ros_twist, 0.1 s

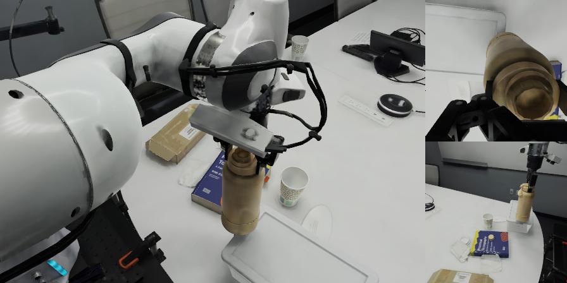R 398 -204 387, 1 0 -100, -28 96 0, 68. Camera 55 -498 888, 47 54 -70, 75 -66 0

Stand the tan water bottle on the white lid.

twist: {linear: {x: 0.031, y: -0.131, z: 0.001}, angular: {x: 0.02, y: -0.01, z: -0.22}}
gripper: {position: 0.028}
